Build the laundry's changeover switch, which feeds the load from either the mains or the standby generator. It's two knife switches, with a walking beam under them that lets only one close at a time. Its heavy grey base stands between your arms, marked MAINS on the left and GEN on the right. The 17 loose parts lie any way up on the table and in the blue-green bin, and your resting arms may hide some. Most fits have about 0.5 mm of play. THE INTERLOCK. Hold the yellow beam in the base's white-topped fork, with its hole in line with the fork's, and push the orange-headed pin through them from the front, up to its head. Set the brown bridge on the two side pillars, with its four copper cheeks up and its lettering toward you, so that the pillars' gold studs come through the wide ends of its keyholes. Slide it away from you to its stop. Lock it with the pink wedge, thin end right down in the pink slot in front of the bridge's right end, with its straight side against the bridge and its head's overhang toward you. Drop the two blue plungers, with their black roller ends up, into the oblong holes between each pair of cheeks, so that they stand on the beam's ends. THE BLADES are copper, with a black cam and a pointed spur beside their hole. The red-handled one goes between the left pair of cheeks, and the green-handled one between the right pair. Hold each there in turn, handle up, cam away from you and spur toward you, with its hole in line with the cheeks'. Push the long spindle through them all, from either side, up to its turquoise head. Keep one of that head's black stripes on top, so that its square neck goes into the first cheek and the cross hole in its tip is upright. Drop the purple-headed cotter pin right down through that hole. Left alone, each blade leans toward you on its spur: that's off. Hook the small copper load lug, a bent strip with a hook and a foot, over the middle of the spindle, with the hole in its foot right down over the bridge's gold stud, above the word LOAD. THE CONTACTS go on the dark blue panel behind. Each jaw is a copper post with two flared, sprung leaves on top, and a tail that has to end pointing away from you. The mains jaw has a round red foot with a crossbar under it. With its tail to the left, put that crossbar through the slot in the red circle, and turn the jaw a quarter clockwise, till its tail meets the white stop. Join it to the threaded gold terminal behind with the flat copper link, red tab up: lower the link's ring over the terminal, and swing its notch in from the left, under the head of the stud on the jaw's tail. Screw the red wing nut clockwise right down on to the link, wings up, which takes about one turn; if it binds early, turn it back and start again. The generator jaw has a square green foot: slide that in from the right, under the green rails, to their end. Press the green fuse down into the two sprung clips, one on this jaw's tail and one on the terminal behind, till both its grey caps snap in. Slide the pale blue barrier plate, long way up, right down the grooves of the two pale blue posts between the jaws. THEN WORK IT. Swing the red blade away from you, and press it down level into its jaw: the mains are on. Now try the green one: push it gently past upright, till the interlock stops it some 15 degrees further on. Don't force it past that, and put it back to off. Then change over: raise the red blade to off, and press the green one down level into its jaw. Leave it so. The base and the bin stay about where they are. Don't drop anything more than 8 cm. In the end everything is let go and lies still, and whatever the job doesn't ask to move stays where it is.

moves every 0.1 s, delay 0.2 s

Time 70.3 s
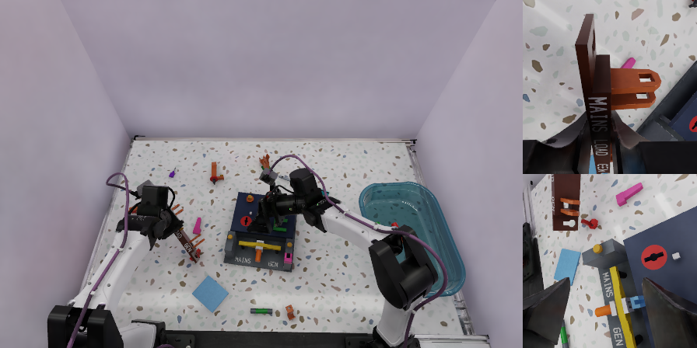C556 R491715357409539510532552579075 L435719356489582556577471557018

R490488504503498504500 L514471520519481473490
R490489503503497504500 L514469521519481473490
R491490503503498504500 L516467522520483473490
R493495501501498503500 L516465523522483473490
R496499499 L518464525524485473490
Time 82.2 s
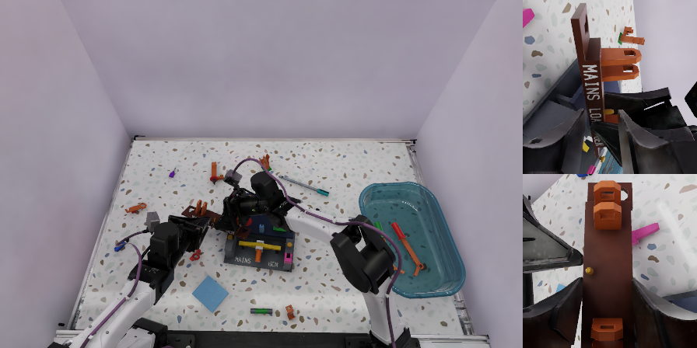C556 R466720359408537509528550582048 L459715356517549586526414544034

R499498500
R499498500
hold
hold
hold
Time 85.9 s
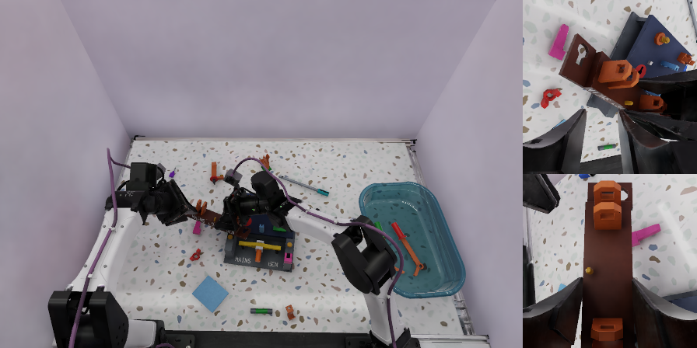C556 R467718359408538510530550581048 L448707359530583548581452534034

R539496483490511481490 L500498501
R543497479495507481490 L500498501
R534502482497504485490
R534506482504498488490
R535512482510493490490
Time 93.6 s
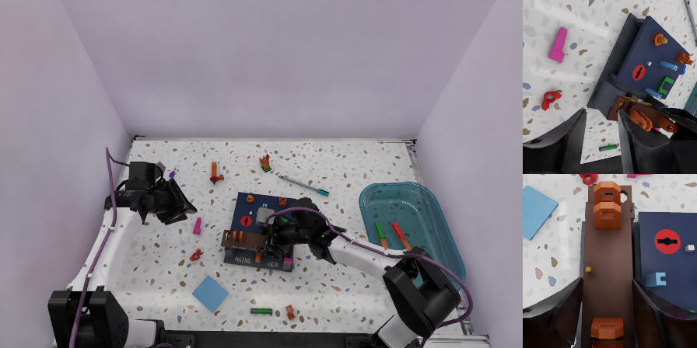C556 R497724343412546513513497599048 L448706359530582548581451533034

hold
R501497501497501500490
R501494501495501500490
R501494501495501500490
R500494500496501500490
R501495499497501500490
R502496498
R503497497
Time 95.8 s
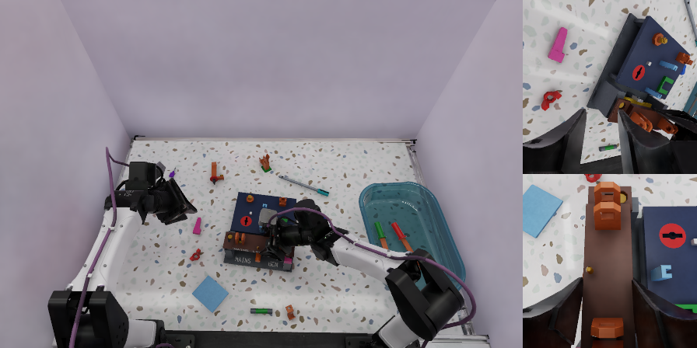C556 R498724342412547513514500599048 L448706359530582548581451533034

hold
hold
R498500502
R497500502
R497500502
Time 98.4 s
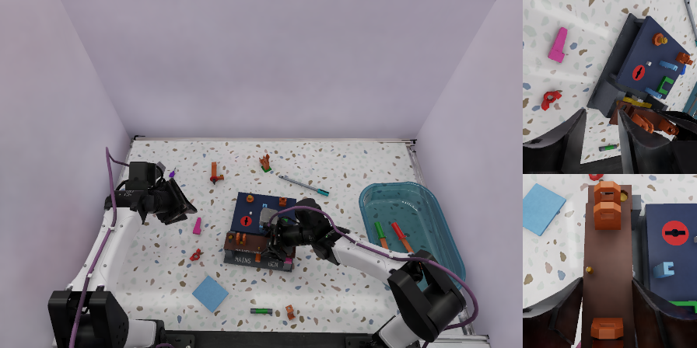C556 R499724341413547511514502599048 L448706359530582548581451533034

R497499503
R497499503
R497499503
R498499503
R498499502
R499499502
R499499502
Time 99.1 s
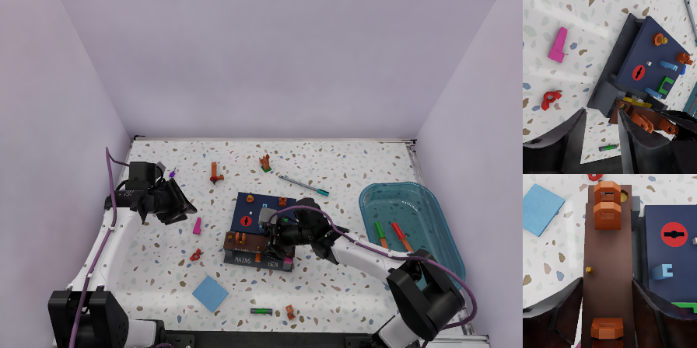C556 R499724342413548511514502599048 L448706359530582548581451533034

hold
hold
hold
R500498500
R500498500
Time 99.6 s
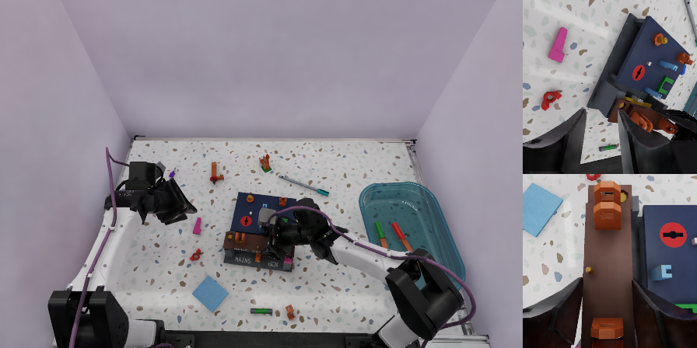C556 R498724342413548512514500599048 L448706359530582548581451533034

hold
R500499500501500501490
R500500500
R500501500
R501502500
R501502500
R501503499
R502504499
R501505498
R501506497
R500506498
R499506498
R499507499
R499507500
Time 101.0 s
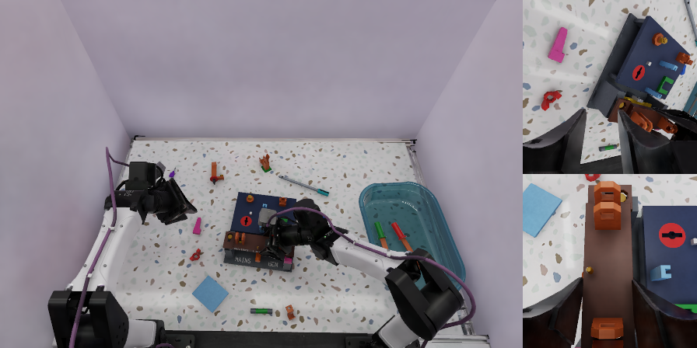C556 R498724342413547513514500599048 L448706359530582548581451533034

R500509499
R500500500
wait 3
R500502500
R500504500
R500506500
R500507500
R500509500
R500511500
R500512500
R500514500
R500512500
R500510500
R500512500
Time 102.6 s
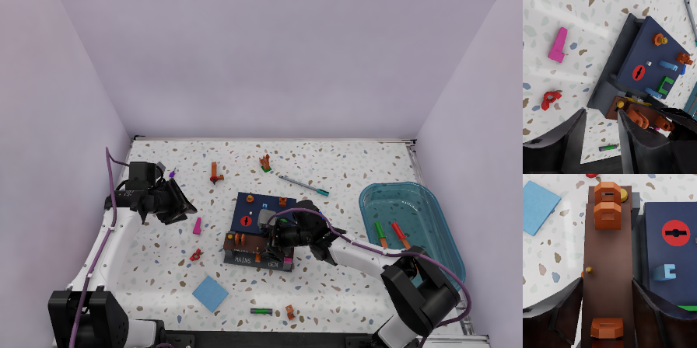C556 R498727342413547512514501599048 L448706359530582548581451533034

R500513500
R501512500
R503512498
R503512498
R503512498
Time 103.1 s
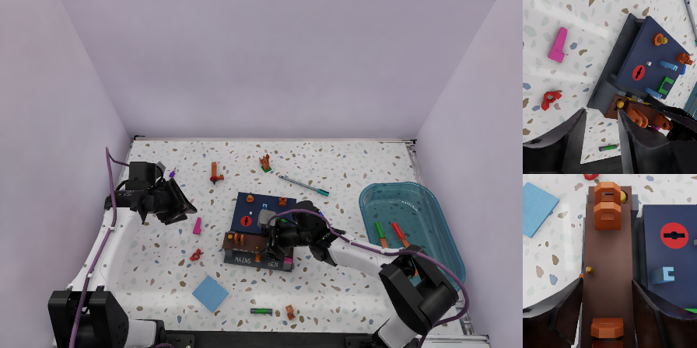C556 R498727343412546513514500599048 L448706359530582548581451533034

R503512498
R503512498
R500500500500500500490
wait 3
R501501500
hold
R502501500
R503501500
R503501499
R504502499
R504502499
R504502499
R504502499
R504502499
R503502498
R503502497
R503502498
R502502498
R502502498
R502502498
R502502498
R502502498
R502502498
R502502498
R502502498
R502502498
R502502498
R502502498
R502502498
R503502499
R503502499499500500490
R504502499
R503502499
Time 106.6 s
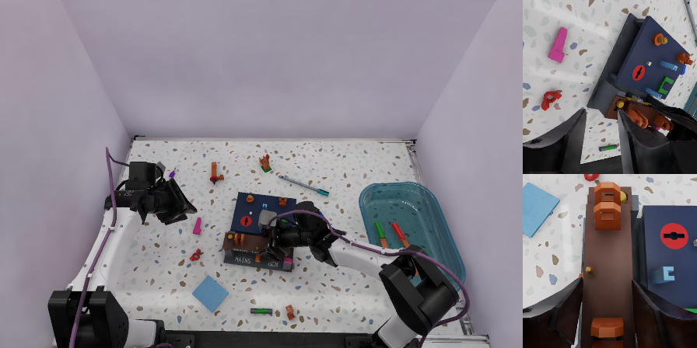C556 R498727342412545513514499599048 L448706359530582548581451533034

R502502500
R500502501
R500502501
hold
hold
hold
R501502501
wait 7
R500501501499501500514
R500501501500501500505
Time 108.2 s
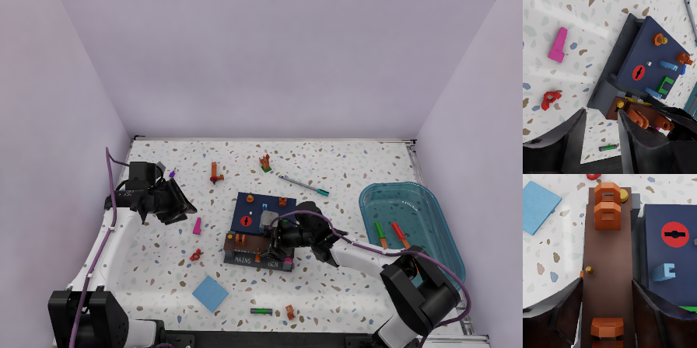C556 R499727342411545512513499599048 L448706359530582548581451533034

hold
R498499501
R497497500
R496497500
R497497500
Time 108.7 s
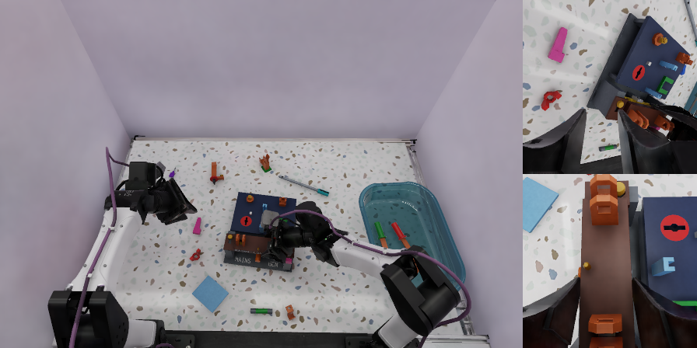C556 R500728342412546513515501599053 L448706359530582548581451533034

R496497500
R497497501
R497497501
R498499501500500502500
R498499502
R499499503
R499499503
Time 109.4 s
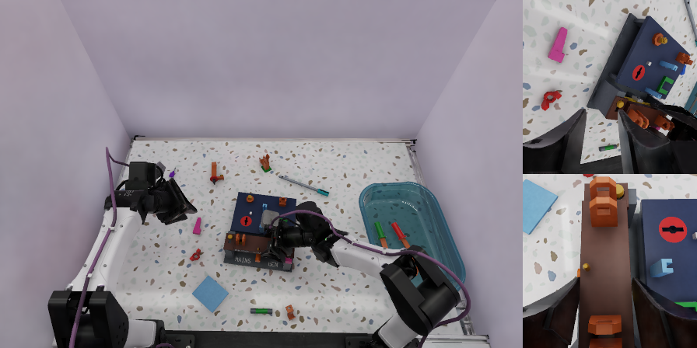C556 R499728343412545513515500599053 L448706359530582548581451533034

R499498504
R500497505
R500497506
R500495507
R499495508
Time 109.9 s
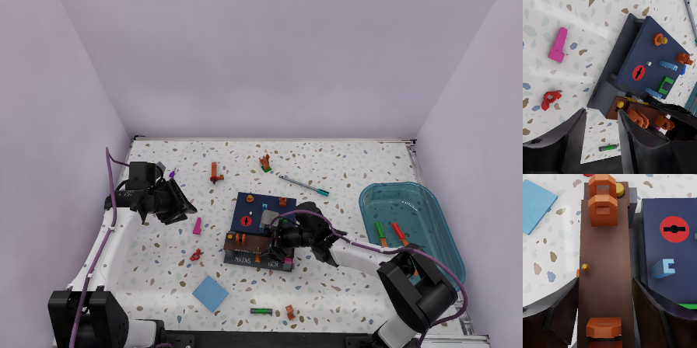C556 R499729343411545513515501599053 L448706359530582548581451533034

R499494509
R499493510
R499492511
R498491512
R499491513
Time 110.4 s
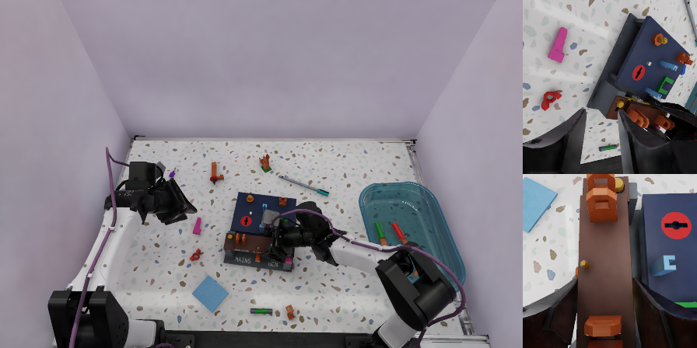C556 R500730343411545512514503599053 L448706359530582548581451533034

R499490514
R499491514
R499491513
R499492512
R499492511
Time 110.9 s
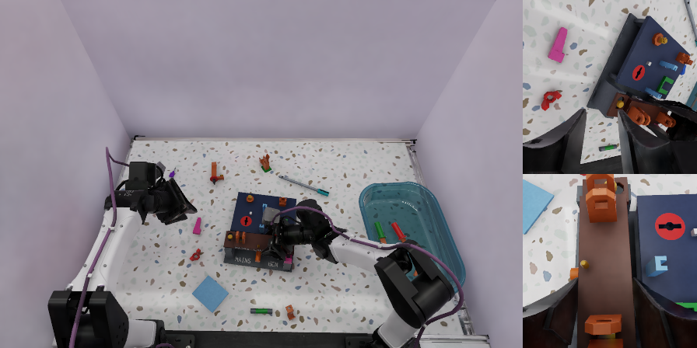C556 R500729345411544512515503599053 L448706359530582548581451533034

R500492511
R500492512503499499500
R500492513503499499500
R500492513503500499500
R500492512504500499500
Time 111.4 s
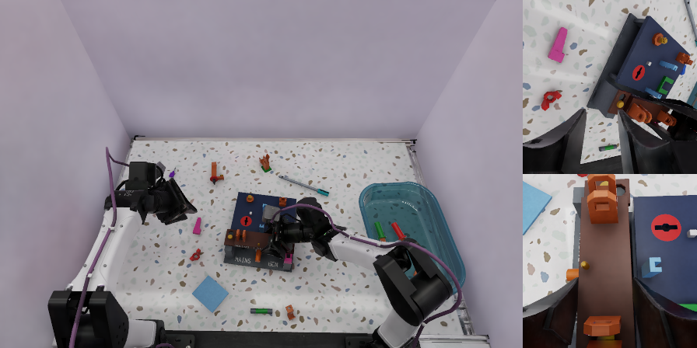C556 R499729346411544511514504599053 L448706359530582548581451533034

R501492512504500499500
R501492512505501499500
R501492513505501500500
R501492512505501500500
R500492512504501500500
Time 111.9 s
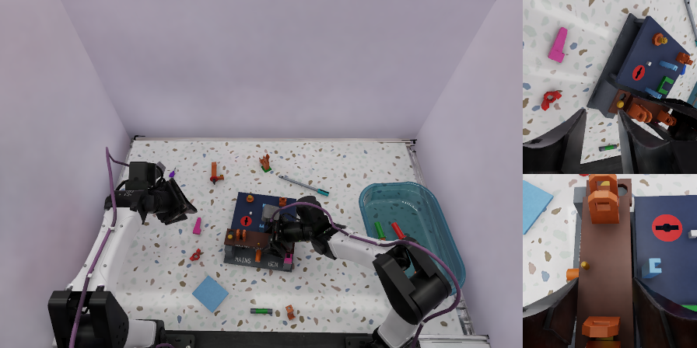C556 R499729346411545510514504599053 L448706359530582548581451533034

R500493512504501500500
R500493511504502500500
R500493511504502501500
R500493511505502501500
R500493510505502501500
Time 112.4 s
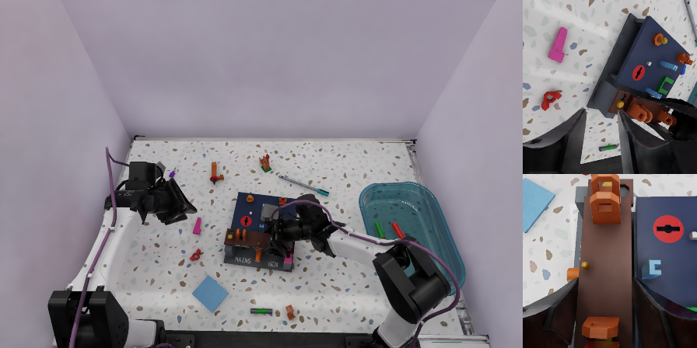C556 R499729346411546508512505599053 L448706359530582548581451533034

R499492504504503501512 L497501501504503504500
R498491498503503501512 L495501503508506509500
R500489497503503502509 L494503503511510514515
R501487493 L493505502514513518515
R504482489 L495507503516516520512
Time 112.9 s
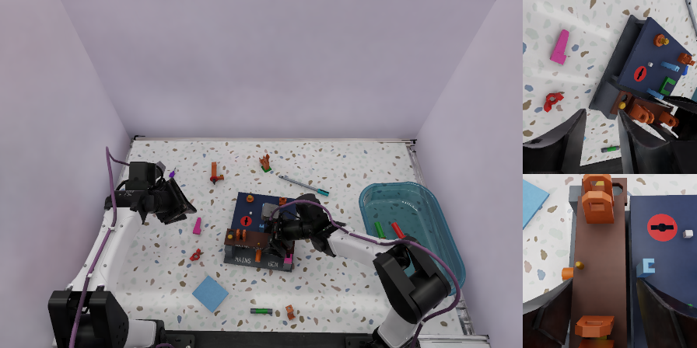C556 R500729348412546511514503599065 L447707360528582549584454530037

R507477488501499503500 L494508505517517522500
R516475487499501500500 L493515508517517522500
R524477488496503497500 L492520510517517523500
R528473492493509494500 L492526510516516523500
R527469494489512492500 L492526510516515522500
